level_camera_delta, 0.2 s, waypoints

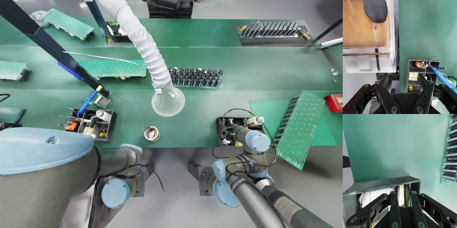R 356 721 165, 1 91 42, 3 -42 91, 27. L -684 540 46, 0 100 0, 0 0 100, 87. Camera 789, 1 94 33, 100 -1 0

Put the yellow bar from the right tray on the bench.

R500512501500500500499 L500500500500500500501
